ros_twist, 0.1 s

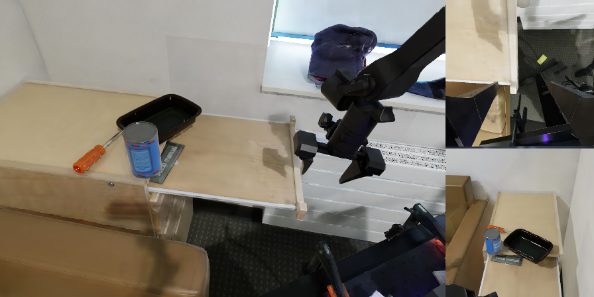R 349 -9 41, 10 12 -99, -51 -85 -15, 86. Camera 47 395 492, 68 -33 -66, -40 -92 5

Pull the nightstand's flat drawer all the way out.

twist: {linear: {x: 0.003, y: 0.001, z: 0.014}, angular: {x: 0.00, y: 0.00, z: 0.00}}
gripper: {position: 0.086}
